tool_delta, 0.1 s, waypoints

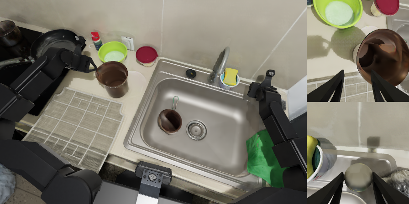R 509 770 489, 19 65 74, 97 0 -25, 48. L -281 667 529, 40 85 35, 89 -26 -38, 45. Base. Camera 860, 0 88 47, 100 0 0

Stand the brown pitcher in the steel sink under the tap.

R500500500501500499493 L500498507500498502499 B500500500
